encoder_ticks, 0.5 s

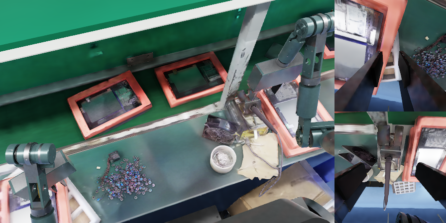R joints -57 72 99 -114 20 147 -2, 430 -409 235, 2 1 -100, 2 -100 -1, 80. L joints -100 -105 116 -123 16 137 -35, 370 317 122, 1 2 -100, 31 -95 -1, 25. Camera 63 51 950, 48 -16 -86, -31 -95 0
1404,2871,3174,755,2270,3725,2028,80,911,850,3367,651,2226,3609,1653,25

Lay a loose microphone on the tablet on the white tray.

1404,2871,3174,755,2270,3725,2028,80,1095,788,3530,689,2329,3478,1245,23
